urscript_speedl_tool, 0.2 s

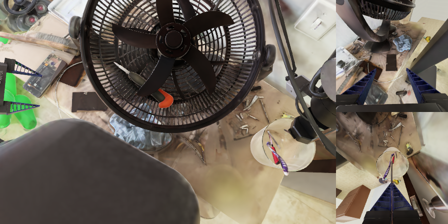R 327 609 69, 8 98 -18, 92 -1 40, 4. L -378 713 220, 85 53 2, 2 0 -100, 89. Camera 868, 0 98 21, 100 0 0

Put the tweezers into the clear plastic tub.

speedl(in_tool([0.036, -0.003, 0.207, -0.01, -0.01, 0.01]), a=5) # right
rq_move(255) # right
speedl(in_tool([0.000, 0.000, 0.000, 0.00, 0.00, 0.00]), a=5) # left
rq_move(33) # left
